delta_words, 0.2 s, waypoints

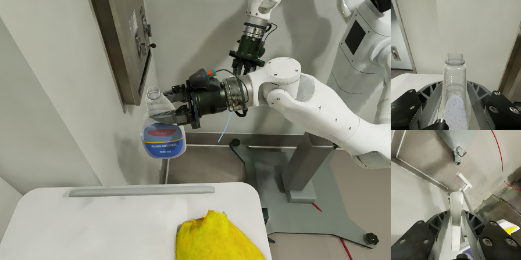R 156 602 719, -20 88 -42, 62 -22 -75, 19. L -92 437 420, -98 18 -8, -8 1 100, 40. Camera 651, 0 77 64, 100 0 0

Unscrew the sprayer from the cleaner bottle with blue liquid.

R left 15 up 28 near 19 tipnear 8 ccw 1 tipright 1 close 19 L left 20 up 19 near 62 ccw 8 close 40
